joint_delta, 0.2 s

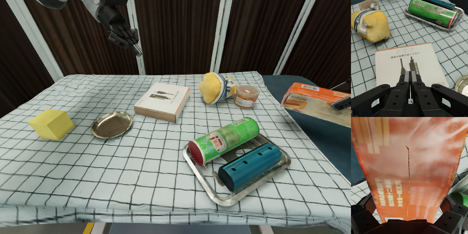R joints -8 4 -21 -144 51 139 8, 436 -406 132, 28 41 -87, -83 56 0, 84. L joints 16 37 -11 -84 -31 94 86, 619 178 206, -31 -64 -70, -90 45 0, 1. Camera 86 -2 340, 77 6 -64, 7 -100 -2

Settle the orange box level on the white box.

R509462503490469495543500 L500500500500500500500499
